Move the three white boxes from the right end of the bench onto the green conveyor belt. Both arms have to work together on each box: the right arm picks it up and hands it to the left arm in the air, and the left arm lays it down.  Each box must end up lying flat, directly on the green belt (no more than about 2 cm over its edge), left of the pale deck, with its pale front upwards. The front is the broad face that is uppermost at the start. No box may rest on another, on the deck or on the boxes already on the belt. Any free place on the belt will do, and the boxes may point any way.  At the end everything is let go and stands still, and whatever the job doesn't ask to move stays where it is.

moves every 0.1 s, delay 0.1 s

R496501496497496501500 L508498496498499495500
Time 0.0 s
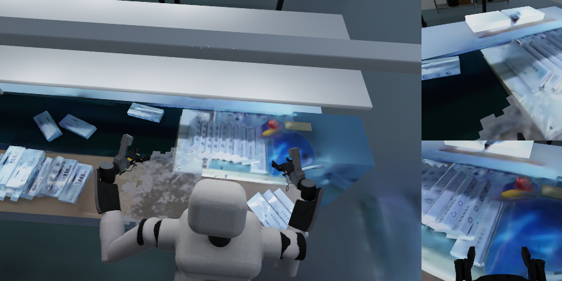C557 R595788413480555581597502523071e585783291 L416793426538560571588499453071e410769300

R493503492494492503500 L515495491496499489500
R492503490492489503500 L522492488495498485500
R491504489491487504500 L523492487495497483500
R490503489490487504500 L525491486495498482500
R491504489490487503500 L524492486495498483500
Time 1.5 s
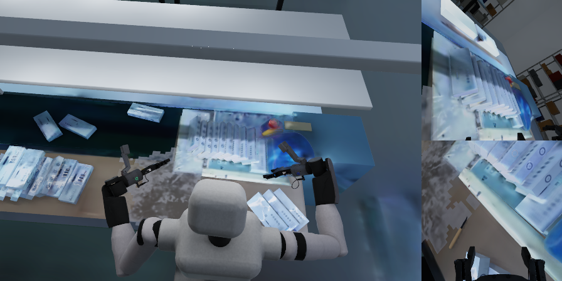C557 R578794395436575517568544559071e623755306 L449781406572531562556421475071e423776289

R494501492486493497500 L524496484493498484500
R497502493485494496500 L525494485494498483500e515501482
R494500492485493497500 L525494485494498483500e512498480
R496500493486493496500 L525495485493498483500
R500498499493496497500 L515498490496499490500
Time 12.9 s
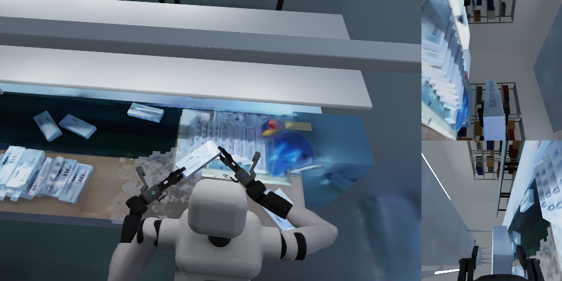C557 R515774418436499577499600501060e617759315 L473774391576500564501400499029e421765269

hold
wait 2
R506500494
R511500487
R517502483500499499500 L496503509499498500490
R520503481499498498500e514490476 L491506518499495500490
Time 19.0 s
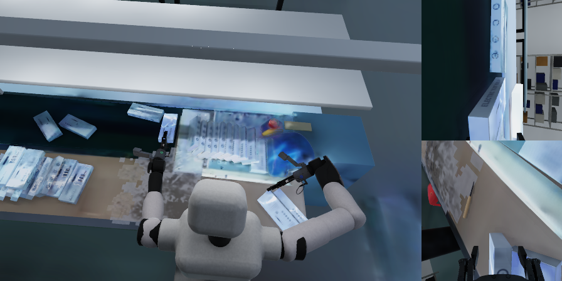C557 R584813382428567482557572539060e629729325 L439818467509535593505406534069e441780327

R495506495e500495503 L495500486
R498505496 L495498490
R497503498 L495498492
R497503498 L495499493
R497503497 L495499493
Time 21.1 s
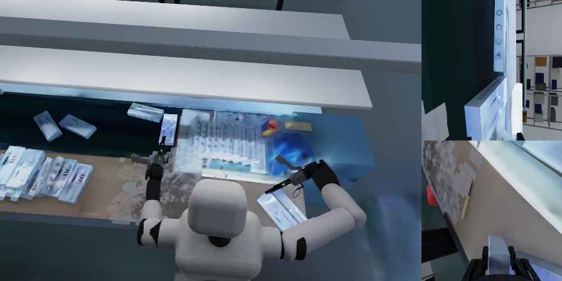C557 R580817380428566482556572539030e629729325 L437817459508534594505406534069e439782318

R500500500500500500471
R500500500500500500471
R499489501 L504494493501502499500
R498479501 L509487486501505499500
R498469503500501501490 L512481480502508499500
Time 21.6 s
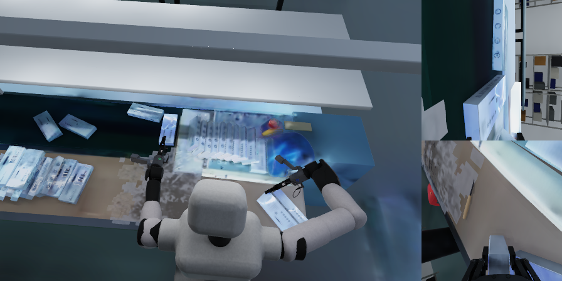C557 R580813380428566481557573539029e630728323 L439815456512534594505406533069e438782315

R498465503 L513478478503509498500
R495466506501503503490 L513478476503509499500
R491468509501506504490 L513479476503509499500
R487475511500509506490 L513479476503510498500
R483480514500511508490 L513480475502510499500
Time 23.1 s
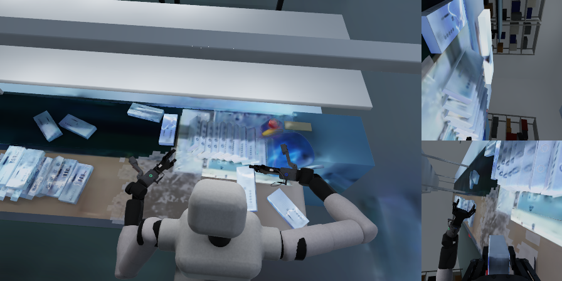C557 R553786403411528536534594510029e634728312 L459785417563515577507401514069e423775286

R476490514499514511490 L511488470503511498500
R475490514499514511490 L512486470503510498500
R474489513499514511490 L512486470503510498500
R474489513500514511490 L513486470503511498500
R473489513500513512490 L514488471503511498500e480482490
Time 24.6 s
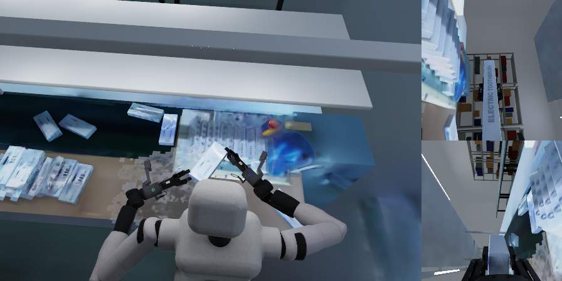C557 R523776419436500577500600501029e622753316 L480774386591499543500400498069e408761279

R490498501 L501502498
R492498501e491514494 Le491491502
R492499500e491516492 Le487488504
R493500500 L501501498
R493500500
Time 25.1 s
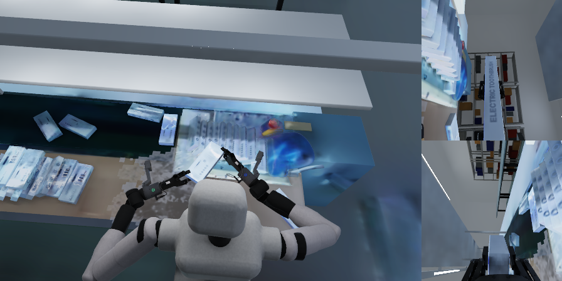C557 R519776420436500577500600500029e618758315 L480775385591500542500400499069e403756281

R494498500
R497498500e495508495 Le491491503
R498499500e496507494 Le492492503
hold
hold
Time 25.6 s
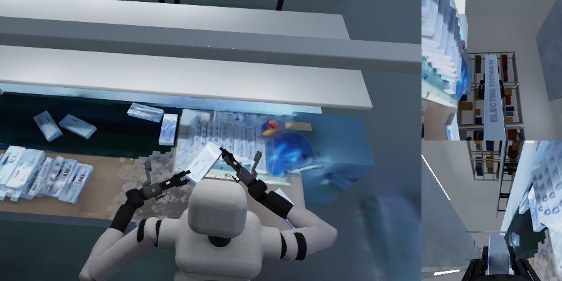C557 R517776420436500577500600500029e617761314 L480775385591500542500400499069e402755281

hold
hold
hold
hold
hold
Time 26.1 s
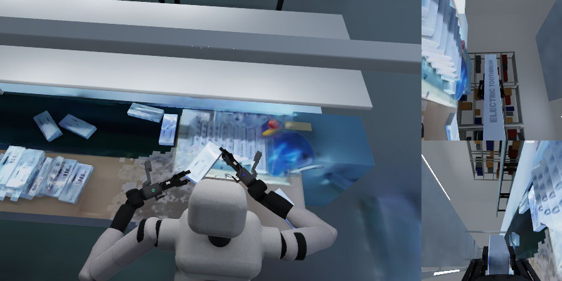C557 R517776420436499577500600501029e617761314 L480775385591500542500400499069e401754281

L500500501500500500460
L501500501500500500460
L500500501501499500460
L500500501501499500461
L500500500500500500471e498498501
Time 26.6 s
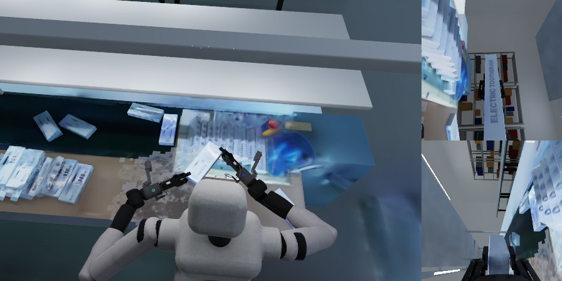C557 R517776420436499577500600501029e616761314 L480775385591500542500400499029e401754281

L500500500500500500471e497497502
L500500500500500500471
hold
hold
R500500500499500500524
R500500500499500500524
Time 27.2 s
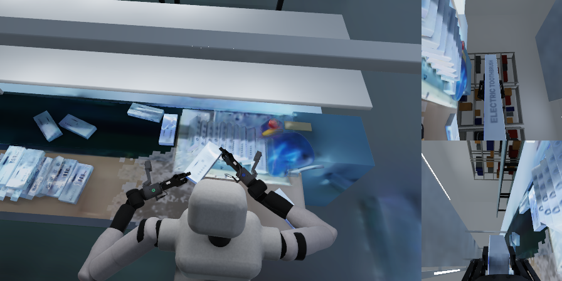C557 R517776420436499577500600501030e616761314 L480775385591500542500400499029e401754281

R500499500500500500520
R501501500500500499505
hold
hold
hold
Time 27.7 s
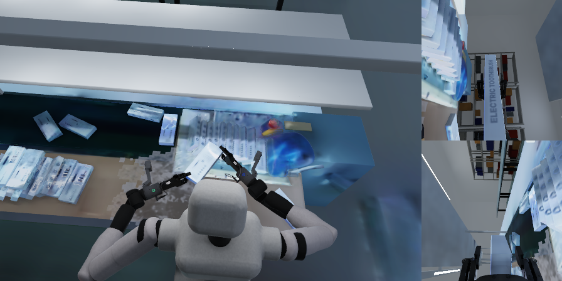C557 R517775420436499577500600501051e617760314 L480775385591500542501400499029e401754281

R504500495
R508500490
R512501487 L493503509499496500490
R514502485e508497480 L486505517499491499490
R516504486498500499500e508497478 L481508523498488500490
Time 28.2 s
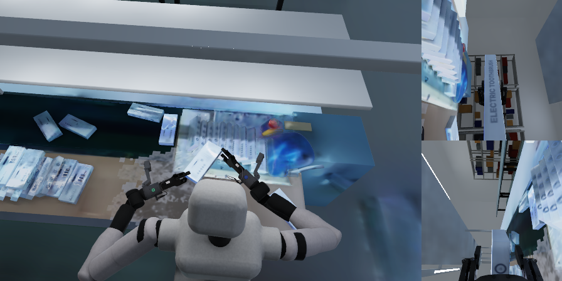C557 R521775415436499577500600501051e620758310 L478776388588500547500400500029e401755281

R517506486496501498500 L478508526498486499490
R519508490495501496500 L477508528498485499490
R519509492494501495500 L477509528498485499490
R519509494493501495500e509490486 L478508527499486500490
R518508494493501495500e507491486 L478508527498486499490
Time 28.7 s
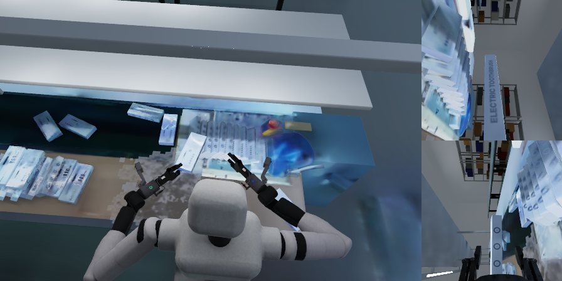C557 R530778410437511577507599492051e625752303 L466781402573502568500400503029e405759280

R519509494493501495500 L478508527498486499490
R519510494493500494500 L479508527498486499490
R519509494493500494500 L479508527498486499490
R519508495494501494500e505491488 L479508527498486499490
R519508495494501494500e504494487 L478508528499486499490
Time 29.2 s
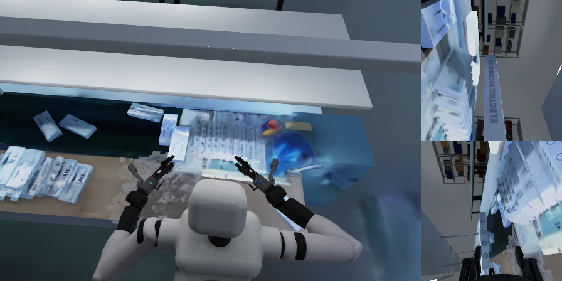C557 R539783408440527575517596479051e630746298 L455786416553505584498400507029e411765282

R518510494493501495500 L479507528499487499490
R518510493493501495500 L479508527498487499490
R519509494493501495500 L479507527498486499490
R519509494493500494500e503493491 L479508527498486499490
R519509494493500494500e502496490 L480507528499486499490
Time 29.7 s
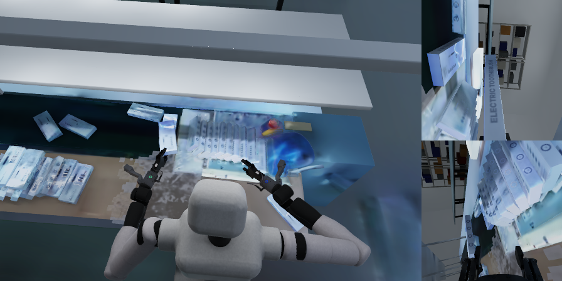C557 R549788405444542572525591467051e632740295 L444790430531508595494401510029e417772288

R518509494493501495500 L479507528499486499490
R518510494493501495500 L480507528498487499490
R519508495494501495500 L480507528498487499490
R519509494493501494500e499502491 L480506528499486499490
R518511494493501494500e497508490 L480507528498486499490
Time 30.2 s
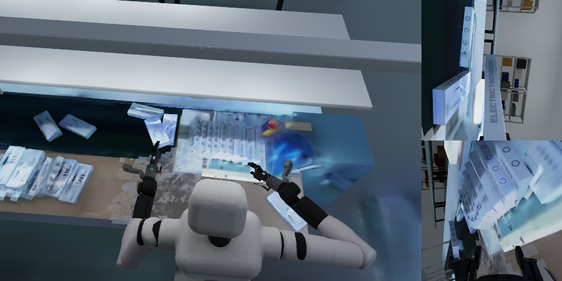C557 R558792402450556567533583455051e633738292 L432795444506511599491401511029e426778299

R516511495494501496500 L481508528498487499490
R516512495494501496500 L480506528499487499490e522509532
R517513495494501495500e496509494 L480507528498486499490e523507534
R516514496494501496500e494514494 L479507529498486499490
R515515496494501497500 L480506529499486499490
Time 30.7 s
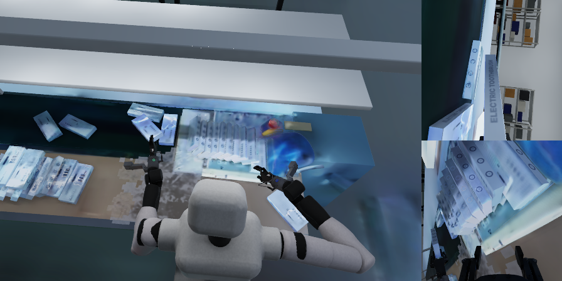C557 R565797399456566561539575447051e632740289 L422800456483515597488402513029e434781312

R515516496495501496500 L481506529499486499490
R514516496495501496500e492516496 L482507529498487499490
R513517496495500496500e489522494 L482509528499488499490
R511515498496501498500 L484511525499489500490
R508510499497501498500 L492508516499493500490
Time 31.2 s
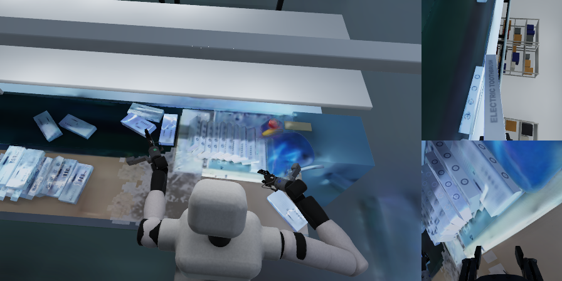C557 R573806397461574555543567439051e628747287 L410806470459518589484402512029e443779331

R507509498497501498500e490517496 L496510510499496499490
R507511498497501498500e487521495 L496514507500497500490
R507511499497501499500 L496516506500497500490
R507509498 L500513504
R505506499498500499500e490514497 L502509503
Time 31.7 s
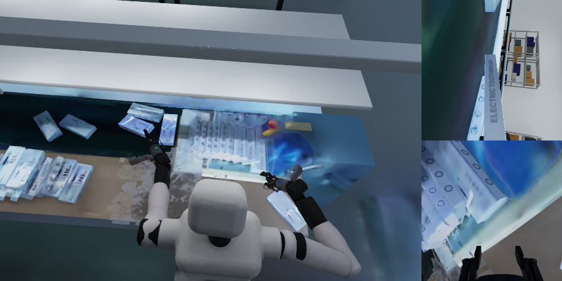C557 R576811396464578551545563436051e625753286 L408812473453518587483402511029e446776340

R504506498e487518496 L502508502
R502504500499501500500 L501507501
R503505499 L502506501
R503504499 L502506501
R503505499499500499500e489514498 L502506502
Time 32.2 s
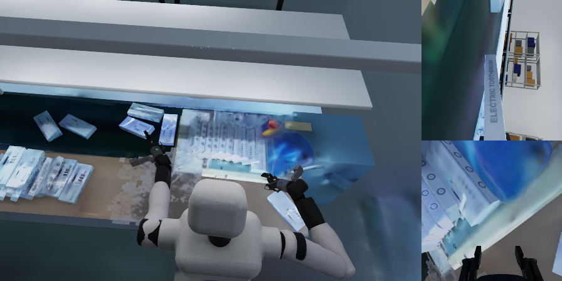C557 R578812395466580550546560435051e622757286 L408816473453518587483402511029e447775342

R502504499e486517498 L502504502
L502502502
L502501501
L502501501
L502501501
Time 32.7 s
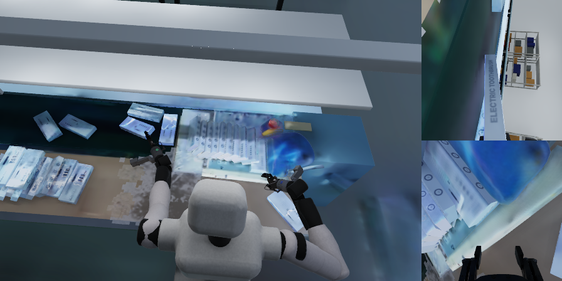C557 R579814395466580549546560434051e619761285 L408817473454518587483402511029e447774343

L502501501
L502501500
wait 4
R500512500 L501501499496500497540
R500523500 L501501499492500496540
R501526495 L499499498492500496536
R504522491e490508490 L497495499493500497516
R510513484e493503483 L501495491496500499500
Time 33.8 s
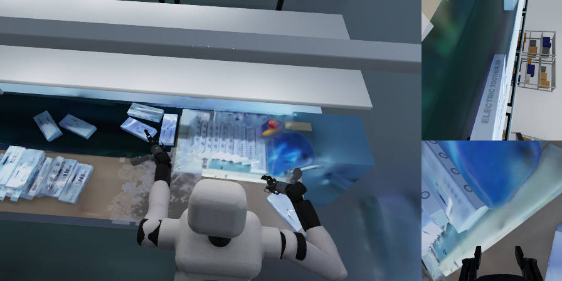C557 R580822394467581549547559435051e617761282 L410819473456532584476406523069e447775340

R512505480 L507495483
R516502477 L510500478
R516502476 L512500478
R516502475 L516493484501502501500
R516501476e497492477 L520488488502503501500
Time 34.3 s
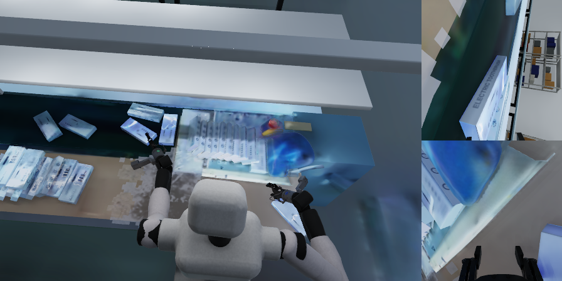C557 R587823384466580550546560435051e617759272 L414817464457532584477406524069e446780331

R516502475e494494477 L524483490503505501500
R516501477 L527482488503506502500
R509491486 L528481488503506502500
R502480495 L528480488502505501500
R500469499501501500500 L528480488502505502500
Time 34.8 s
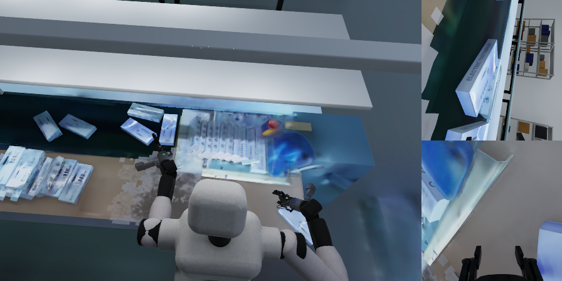C557 R593820375466581549546559434051e615755263 L427807458464527589480404521069e446783321

R503465498502501500500e496497490 L529480488503506502500
R511473488505503502500e483500475 L529483486503506501500
R517481480508505503500 L529483486503506501500e493501483
R522491472508507504500 L530484486503506502500e493501484
R522494471508507504500 L529484486503506503500
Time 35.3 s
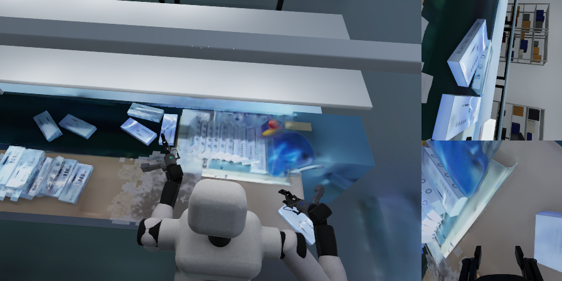C557 R598808370467575557541566437051e609753254 L441799452472522593484403518069e445784313

R523496470508507504500 L529485485502506502500
R523495471509507504500 L529486484502506502500
R524497471508507504500 L529487484503506502500
R524497472508507504500 L530489484503507502500
R525497472509508504500e479487482 L530488483503507502500
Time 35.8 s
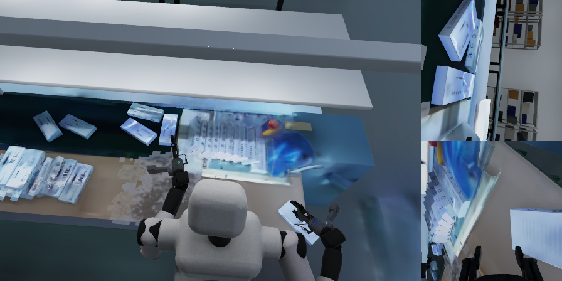C557 R609805354469561573530579446051e590752239 L457791444483517597489402515069e444784305

R525497472509508504500e485482483 L530488483503506502500
R524501469507507503500 L531489483503506501500
R524501470508506504500 L531489483503507501500
R524500472509507504500e495487491 L531489483503507502500
R525500473509508504500e503481491 L531489483503506502500
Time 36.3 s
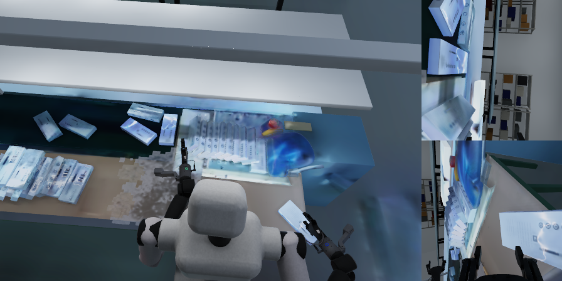C557 R621803341476545586519589459051e582748234 L472785435494511599493401511069e443784299

R522504469507506504500 L531489483503506502500
R523505470507506504500 L531489483503506501500
R524504472508506504500e509490498 L531489483503507501500
R524504472509506504500e513490499 L530489483503507502500
R520514474508505503500 L532490485503507502500
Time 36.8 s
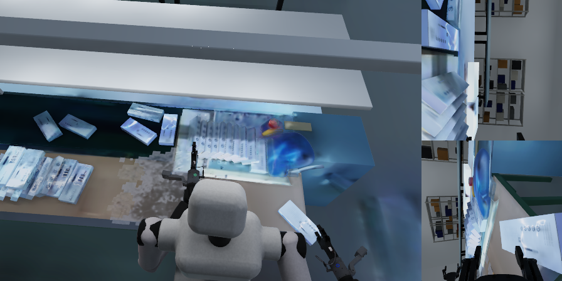C557 R633804326483529594509596472051e584744232 L487780427505506600497400506069e443784295

R518521477509505503500 L533491487503507502500
R511525487508503503500 L532494492503506501500
R505526495506501502500 L529496495503505501500
R502522500505500501500 L524498498502505501500
R501513501 L514499499501503500500
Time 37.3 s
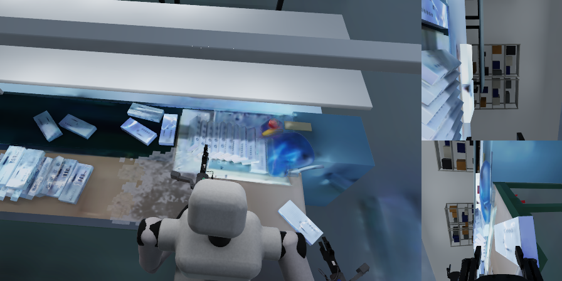C557 R637815319486517598505599484051e590749237 L502778423515502599500400502069e444784295

R501509502502500501500 L510499500501502500500
R500509502 L511499500502502501500
R500511502502500500500 L512499500
R500508502 L510499500501502501500e497500508
R500507501502500500500 L508499500e495500508
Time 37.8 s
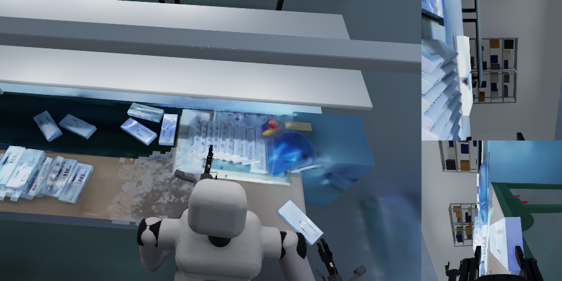C557 R637820318487514598504599486051e592753241 L507777422518501598500400501069e445784296

R500506501 L506499501
R500506502502500501500 L507501500501501500500
R500505502 L507500500501502500500
R500505502e508501506 L506500500
R500502502e507499503 L503499500
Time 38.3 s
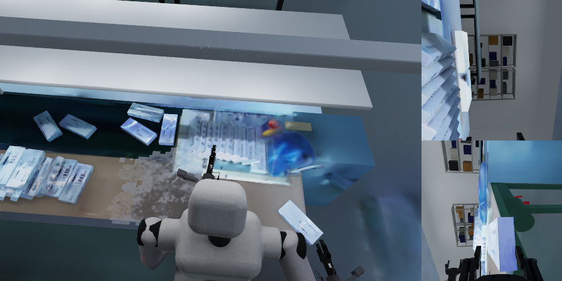C557 R638823318487512598503599488051e594755243 L509777422520500598501400500069e445784298

hold
hold
hold
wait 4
R502501505503501500519
R505502510504502500519
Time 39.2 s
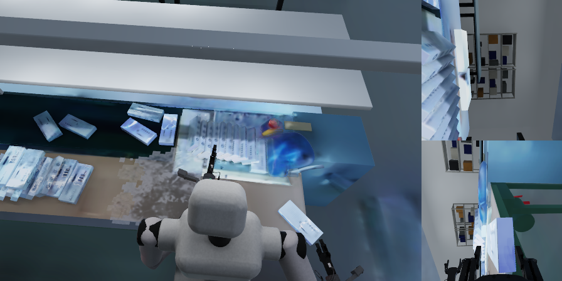C557 R638823319487511598504599489055e595755244 L510777422520500598501400499069e445784298

R507503515505502500512
R508503517506502500500
R504503511504501500500
R500502510
R499501510
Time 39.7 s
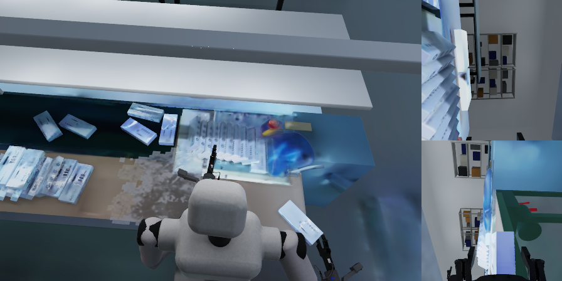C557 R640825325491505599504600495070e598758249 L510777422520500598501400499069e445784298

R499500511
R499500510
R499500509
R499500508
R499500508
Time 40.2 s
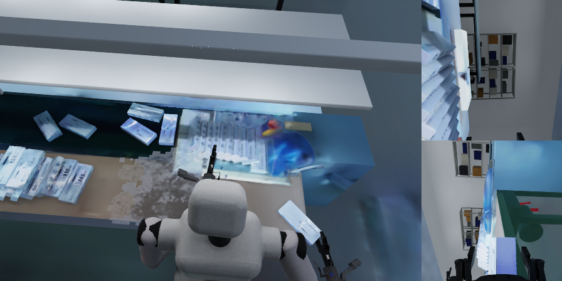C557 R640825329490504599504600496070e598759250 L510777422520500598501400499069e445784298

R499500508
R499499506
R499499503
hold
hold
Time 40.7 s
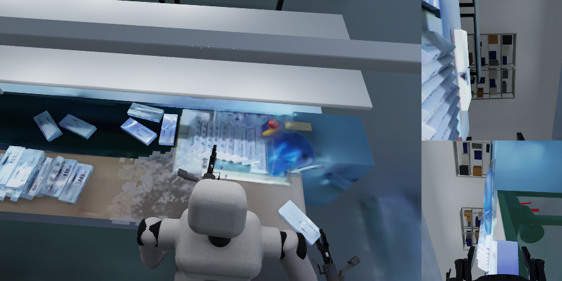C557 R640825331490504599504600497070e598760250 L510777422520500598501400499069e445784298

hold
hold
R500500500500500500460
R500500500500500500460
R500500500500500500460
R500500500500500500461
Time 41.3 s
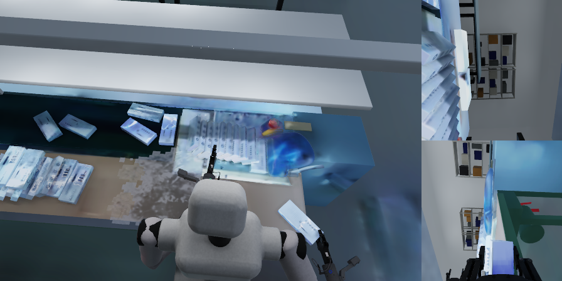C557 R640825331490504599504600496029e598760250 L510777422520500598501400499069e445784298

R500500500500500500471
R500500500500500500471
R500500500500500500471
R498488502
R496476504
R493463506
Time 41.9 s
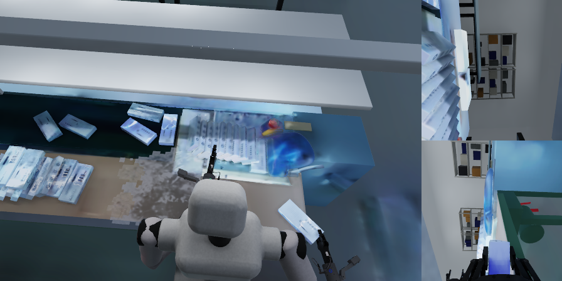C557 R639821332490505599504600496029e596757247 L510777422520500598501400499069e445784298

R491459506
R485459511501498500490
R481461516
R473463524e476494485
R467464529501498501490e473499488
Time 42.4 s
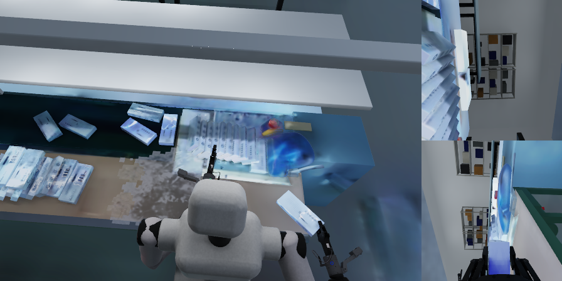C557 R632803340489506599504600495029e589750238 L510777422520500598501400499069e445784298

R464463533502498501490
R464463535503498500490
R465467533503498500490
R466470531
R470475527
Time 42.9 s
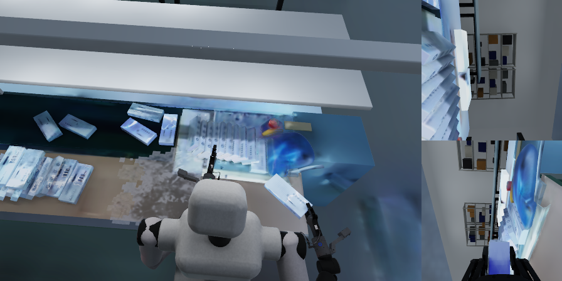C557 R615787357486504599503600496029e579751235 L510777422520500598501400499069e445784298

R473479524502499501490
R474483524
R474485525501498501490
R473486525
R473488525
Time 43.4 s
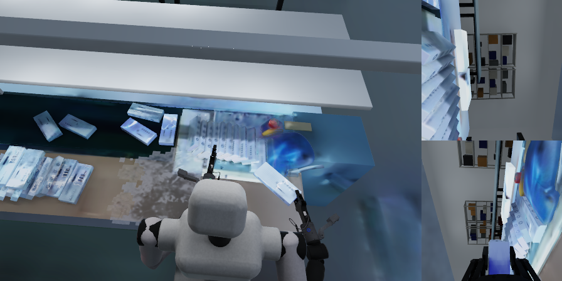C557 R603781369485504599503600496029e577754236 L510777422520500598501400499069e445784298

R472490526502498501490
R472493526502498501490
R472494527
R472494527502498501490
R472495527502498501490
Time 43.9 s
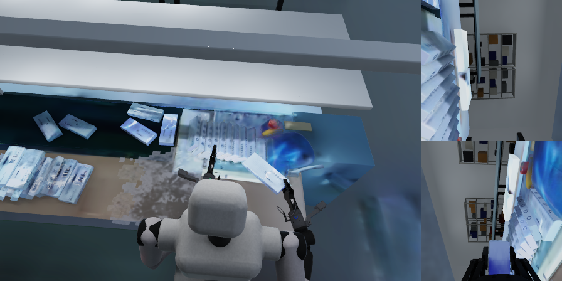C557 R590779382482503598502600497029e576761242 L510777422520500598501400499069e445784298

R472496527
R471495527502498501490
R472494526502498501490
R473496526
R472496527502499501490
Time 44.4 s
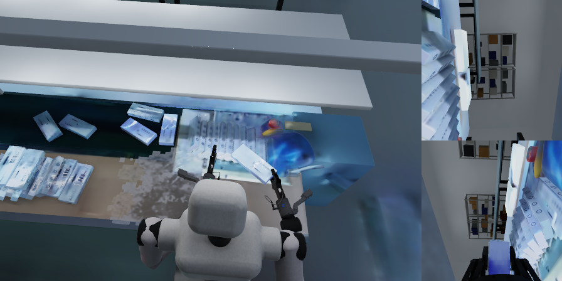C557 R578779393480503598502600497029e575769250 L510777422520500598501400499069e445784298

R472496527502498501490
R473496527
R473496527
R472496526502499502490e501514526
R472496526502498502490e504512526
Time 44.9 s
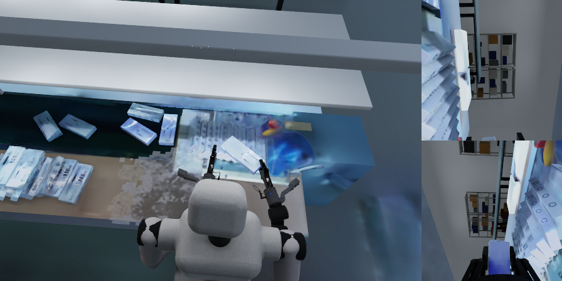C557 R565779406479502598502600498029e573777261 L510777422520500598501400499069e445784298

R471497526
R472496527
R472496527501498501490
R472496526e501509530
R473496526e502508531
